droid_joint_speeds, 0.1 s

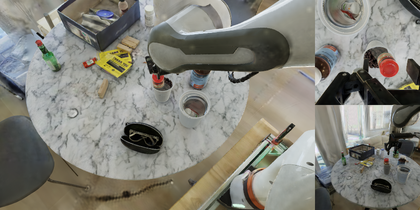R joints 11 -14 -12 -139 -4 126 26, 456 -9 250, 0 0 -100, 43 90 0, 62. Camera 163 288 844, 34 -29 -89, -65 -76 0

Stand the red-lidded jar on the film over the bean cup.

done
